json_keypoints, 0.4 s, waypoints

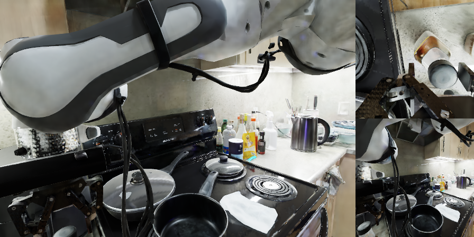R 507 461 148, -2 -1 -100, 11 99 -1, 61. Camera 146 448 409, 81 -56 -17, -58 -81 -6
{"arm": {"points": [508.8, 462.8, 267.8, 502.5, 421.1, 148.4, 511.2, 501.7, 147.2]}}

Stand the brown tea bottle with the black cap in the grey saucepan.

{"arm": {"points": [513.0, 468.4, 262.7, 511.5, 459.1, 142.6, 513.7, 479.4, 142.8]}}
